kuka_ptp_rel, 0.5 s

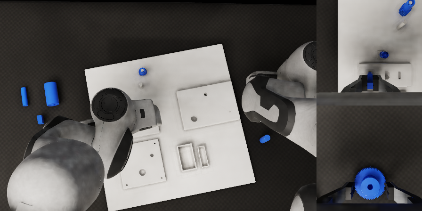R joints 3 34 -6 -123 8 157 39, 556 -290 26, 0 0 -100, -7 -100 0, 54. L joints -13 24 -2 -141 1 165 18, 454 126 37, 0 -1 -100, 19 -98 1, 9. Camera 276 35 1121, 21 0 -98, 0 -100 0

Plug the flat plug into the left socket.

R: PTP_REL {A1 -0.24, A2 0.50, A3 0.20, A4 0.56, A5 0.16, A6 -0.06, A7 -0.15}
R: GRIP(53.3)
L: PTP_REL {A1 0.02, A2 0.51, A3 0.04, A4 0.20, A5 0.04, A6 0.31, A7 0.03}
L: GRIP(6.2)
